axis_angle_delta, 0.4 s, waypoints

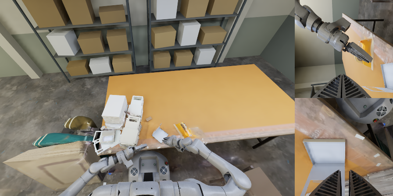R 429 -167 141, 44 45 -78, -72 69 -1, 15. L 334 6 278, 44 -89 -14, -3 14 -99, 0. Camera -42 -29 1333, 64 0 -77, -3 -100 -3

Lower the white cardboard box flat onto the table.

right position: -0.2 0.1 0.0; rotation: 0.65 0.64 -0.42 0.3; gripper: 1.6
